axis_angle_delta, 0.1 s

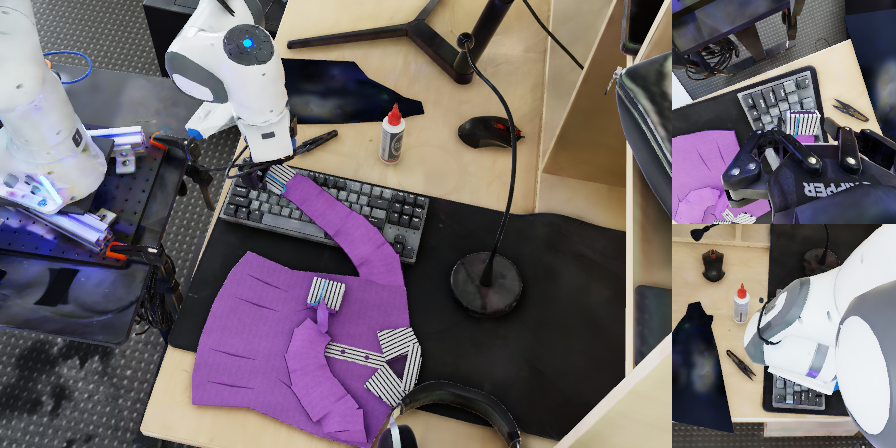R 379 45 62, 1 10 -99, 38 92 10, 72. Camera 608 -701 1120, -8 52 -85, 99 16 1

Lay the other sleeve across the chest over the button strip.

position: 0.1 -0.1 -0.1; rotation: -0.40 -0.91 0.08 0.2; gripper: 7.2
